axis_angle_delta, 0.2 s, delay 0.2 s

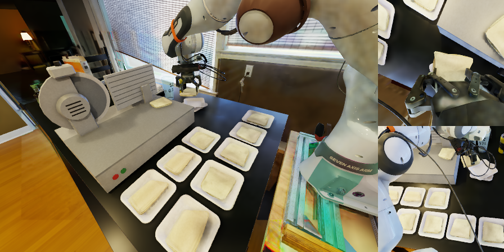R 672 -131 142, -7 -2 -100, 89 46 -7, 84. Camera 198 494 473, 50 -63 -59, -80 -60 -4

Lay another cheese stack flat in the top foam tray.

position: 2.0 -7.5 0.1; rotation: 0.11 -0.27 0.96 13.8; gripper: 8.3
